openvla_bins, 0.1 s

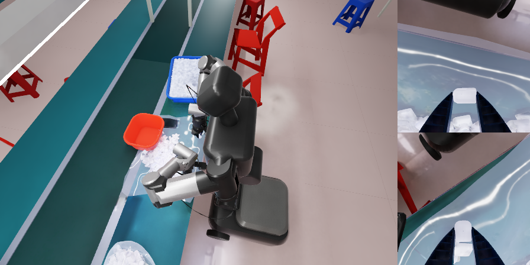R 1 21 1390, 1 54 84, -69 61 -39, 21. L -66 255 1254, 1 54 84, 6 84 -54, 30. Camera 1203, 0 -54 -84

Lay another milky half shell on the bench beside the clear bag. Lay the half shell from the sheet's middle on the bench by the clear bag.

128 125 124 128 128 128 41 128 126 125 128 128 128 62
